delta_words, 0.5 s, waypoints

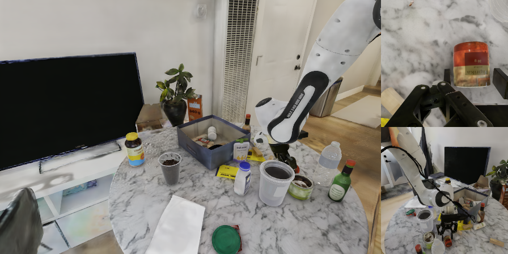R 426 555 650, 43 90 -9, 13 -17 -98, 58. Camera 583, -1 46 89, 100 2 0

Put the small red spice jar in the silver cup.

R left 1 down 2 near 1 tipaway 1 tipleft 1 close 54
